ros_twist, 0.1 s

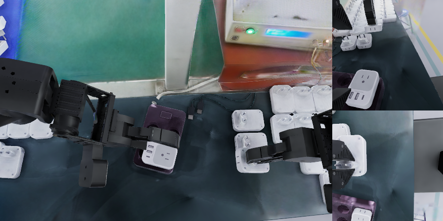R 265 -207 112, 0 39 -92, 2 92 39, 14. L 298 2 135, -6 -70 -71, 13 70 -71, 103. Camera 168 3 757, 32 -1 -95, -3 -100 0

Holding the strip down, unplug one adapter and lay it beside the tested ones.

right_twist: {linear: {x: -0.020, y: -0.029, z: -0.040}, angular: {x: -0.38, y: -0.01, z: 0.04}}
right_gripper: {position: 0.000}
left_twist: {linear: {x: -0.010, y: 0.012, z: -0.014}, angular: {x: 0.25, y: -0.10, z: -0.11}}
left_gripper: {position: 0.102}
